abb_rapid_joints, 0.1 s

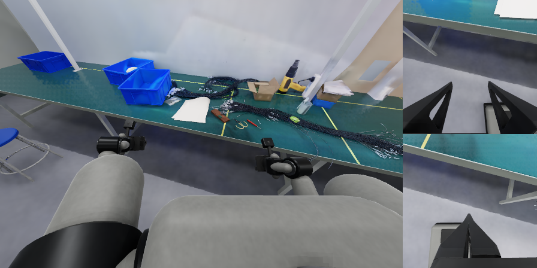R joints 33 24 11 -149 33 74 17, 404 -229 51, 59 -1 -81, 0 -100 1, 0. L joints 16 30 26 -124 15 64 -24, 506 394 75, 67 -1 -74, -3 -100 -1, 71. Torso joints 615. Base. Camera 63 58 601, 69 0 -72, 0 -100 0
T_ROB_R: MoveAbsJ [33.3,24.4,10.7,-149.5,32.9,74.0,16.7], vmax, fine, tool0;
T_ROB_R: g_MoveTo 0.0;
T_ROB_L: MoveAbsJ [15.6,30.5,26.3,-123.8,15.2,64.1,-23.7], vmax, fine, tool0;
T_ROB_L: g_MoveTo 71.3;
Set_torso [615.0];
Set_base [0.0,0.0,0.0];

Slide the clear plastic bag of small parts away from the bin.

T_ROB_L: g_MoveTo 72.3;
Set_base [10.0,1.2,-0.2];
